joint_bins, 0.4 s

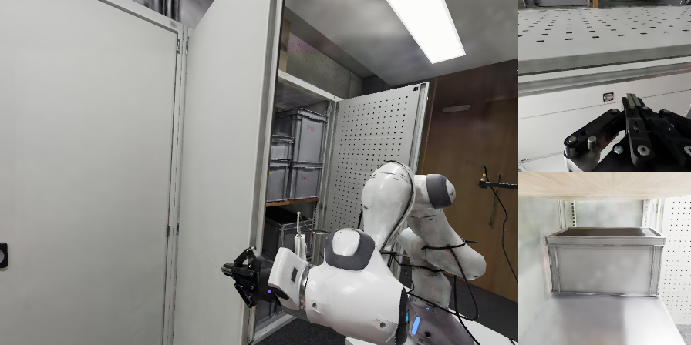R joints 68 33 28 -88 -100 105 30, 226 769 580, 92 33 -22, -23 1 -97, 0. Camera -156 972 854, 81 -58 -8, -57 -82 9

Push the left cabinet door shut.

126 120 128 116 129 129 132 0
